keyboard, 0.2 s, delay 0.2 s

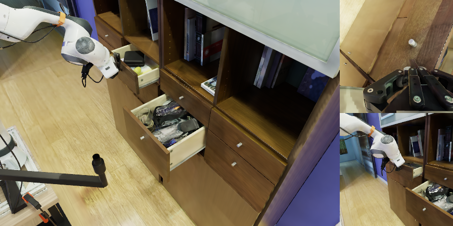R -249 750 1087, 20 75 63, 24 -66 71, 0. Camera 1056, 0 69 72, 100 0 0

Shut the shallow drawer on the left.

> d16 w13
